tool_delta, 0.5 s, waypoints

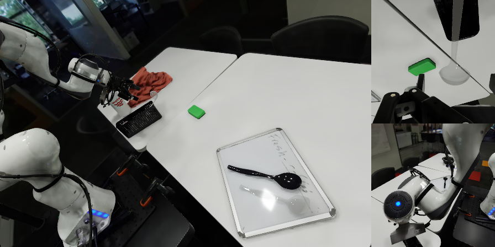R -489 477 877, 54 84 6, -3 -5 100, 88. Camera 684, -28 64 72, 92 40 0

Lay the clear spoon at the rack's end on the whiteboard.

R506510508497499500500
